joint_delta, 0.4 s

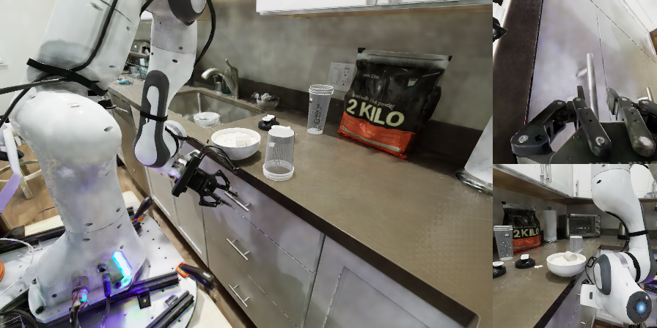R joints 10 33 24 -150 -96 105 60, 364 29 -114, 53 -71 -46, -65 1 -76, 34. Camera -10 -486 380, 56 66 -49, 76 -64 1

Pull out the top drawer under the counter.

R504510493503486499507466
